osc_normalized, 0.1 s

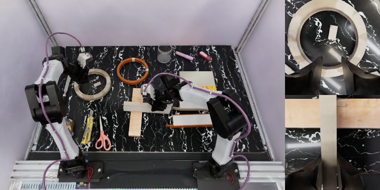R 300 -25 54, 2 70 -72, 100 -4 -1, 22. L 450 332 102, 42 -48 -77, -74 -68 1, 38. Camera -174 7 949, 52 2 -85, 1 -100 -2

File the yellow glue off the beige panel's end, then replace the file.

[0.000, 0.000, 0.000, 0.000, 0.000, 0.000, 1.00, -0.041, 0.063, 0.002, 0.056, 0.016, 0.097, -0.01]
